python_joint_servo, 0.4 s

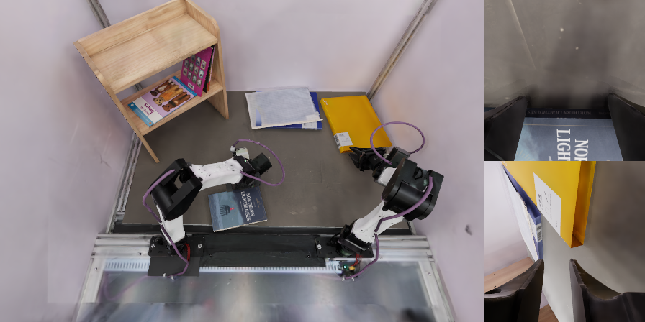R joints -33 98 36 25 -35 66, 379 -404 53, 85 13 -51, -51 -7 -86, 26. L joints -52 104 64 -40 -26 -63, 244 68 19, 44 15 -89, 23 -97 -5, 83. Camera -153 45 938, 48 2 -88, 1 -100 -2
right.servo_j([-0.574, 1.712, 0.628, 0.429, -0.602, 1.156])
right.gripper.move(0.026)
left.servo_j([-0.914, 1.817, 1.122, -0.699, -0.454, -1.101])
left.gripper.move(0.083)

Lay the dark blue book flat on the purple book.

left.servo_j([-1.025, 1.788, 1.072, -0.642, -0.348, -0.985])
left.gripper.move(0.084)
